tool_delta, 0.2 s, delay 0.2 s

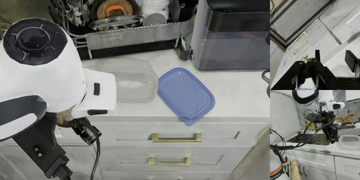R -118 639 278, 0 100 10, -71 -7 70, 51. Camera 782, 0 87 50, 100 0 0

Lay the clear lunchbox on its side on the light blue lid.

R454499502470486524499
